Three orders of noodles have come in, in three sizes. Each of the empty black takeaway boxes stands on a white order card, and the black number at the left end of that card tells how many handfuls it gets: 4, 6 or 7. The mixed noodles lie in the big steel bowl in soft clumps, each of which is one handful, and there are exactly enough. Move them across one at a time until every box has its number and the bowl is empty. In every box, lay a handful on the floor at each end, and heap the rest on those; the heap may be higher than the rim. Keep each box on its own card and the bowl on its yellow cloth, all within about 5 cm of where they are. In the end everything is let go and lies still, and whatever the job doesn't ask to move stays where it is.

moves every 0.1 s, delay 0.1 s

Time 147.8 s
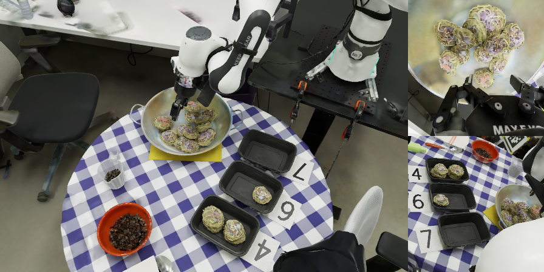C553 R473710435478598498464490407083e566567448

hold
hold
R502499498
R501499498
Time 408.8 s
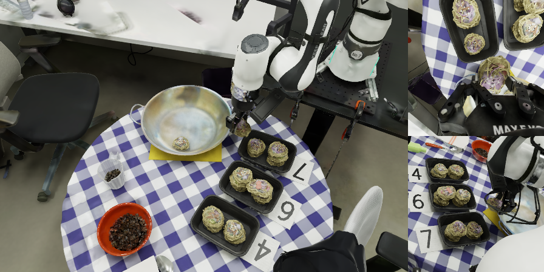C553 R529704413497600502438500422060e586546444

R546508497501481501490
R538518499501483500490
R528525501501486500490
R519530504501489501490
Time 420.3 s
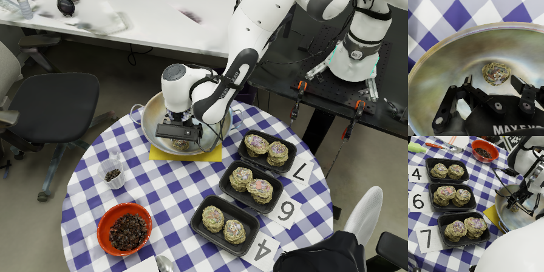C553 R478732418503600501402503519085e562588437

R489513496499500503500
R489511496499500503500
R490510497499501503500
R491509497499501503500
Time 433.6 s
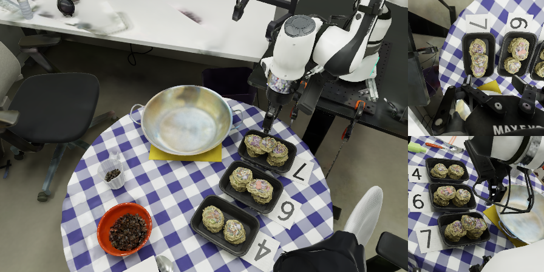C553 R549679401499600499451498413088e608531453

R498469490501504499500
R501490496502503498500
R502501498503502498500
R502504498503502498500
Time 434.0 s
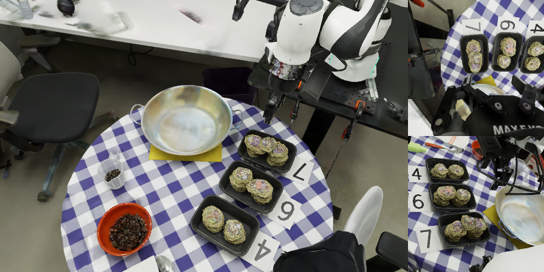C553 R548670399498600498449497414088e614528458

R501503497502501498500
R500503495
R498502495
R498502496
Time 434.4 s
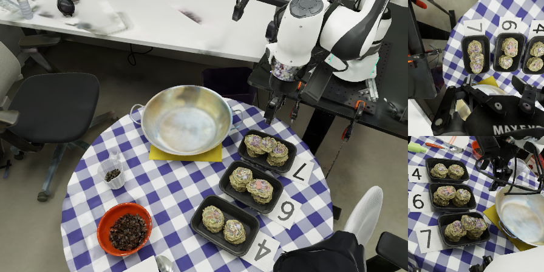C553 R548671399500600500449500414088e613528458

R498501498
hold
hold
hold
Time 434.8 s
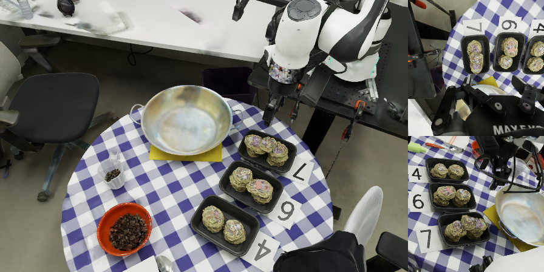C553 R548671398500600500448500414088e612528457

hold
hold
hold
hold
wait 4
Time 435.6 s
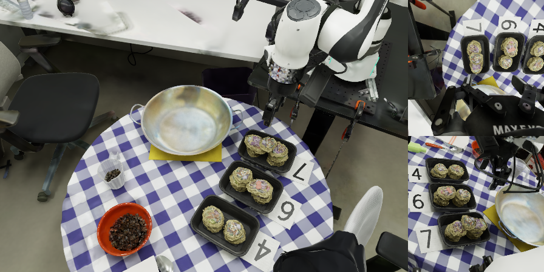C553 R548672398500600500448500415088e612528457

hold
hold
hold
hold
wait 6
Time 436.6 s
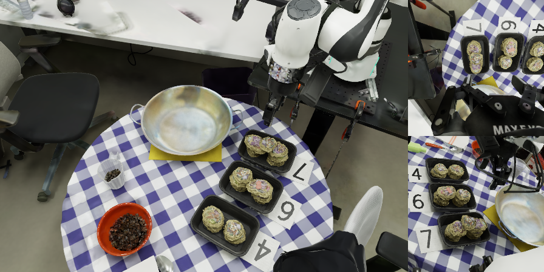C553 R548671398500600500448500414088e613528457

hold
hold
hold
hold
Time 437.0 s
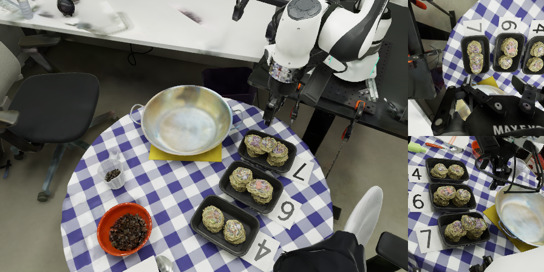C553 R548671398500600500448500414088e613528457

done
